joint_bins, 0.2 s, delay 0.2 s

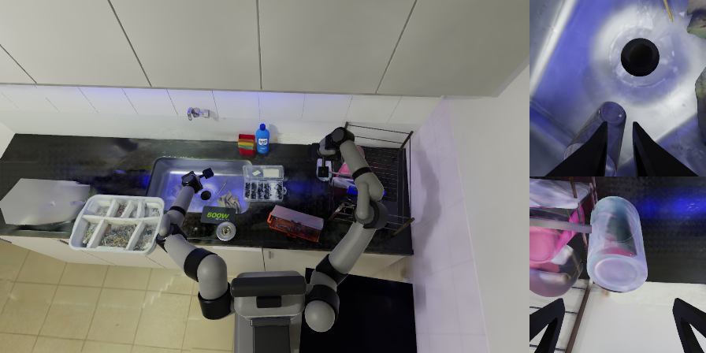R joints 44 159 66 -74 2 -61 -54, 556 -258 227, 25 -17 -95, 18 98 -13, 88. L joints -45 38 -47 -64 -7 37 -48, 559 353 -7, 23 7 -97, -83 -50 -24, 20. Camera -92 -3 1282, 47 0 -88, -4 -100 -2

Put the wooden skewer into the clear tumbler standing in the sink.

128 128 128 128 128 128 128 255 139 116 147 135 140 130 140 58
